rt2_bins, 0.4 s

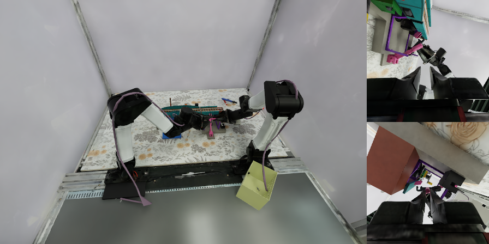R 291 -179 86, 35 73 -59, -86 0 -50, 11. L 236 -117 137, 65 -71 -27, 28 -11 95, 28. Camera -381 67 707, 73 -6 -69, -8 -100 0

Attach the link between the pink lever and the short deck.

0 128 128 128 128 128 128 255 128 128 128 128 128 128 170
